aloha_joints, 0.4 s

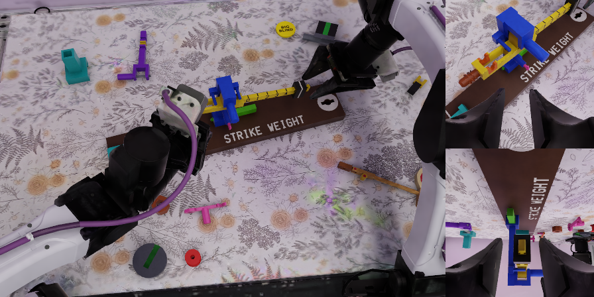R joints 1 125 110 -78 -24 79, 404 -194 111, -5 41 -91, -98 -19 -3, 43. L joints -50 70 41 9 -15 -5, 283 41 183, 79 -52 -32, -55 -84 0, 26. Camera -47 19 813, 42 -2 -91, -7 -100 -1
[-0.876, 1.217, 0.707, 0.160, -0.270, -0.090, 0.31, 0.022, 2.177, 1.914, -1.360, -0.423, 1.385, 0.50]

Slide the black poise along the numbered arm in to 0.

[-0.876, 1.217, 0.707, 0.160, -0.270, -0.090, 0.31, 0.024, 2.176, 1.905, -1.352, -0.397, 1.384, 0.16]
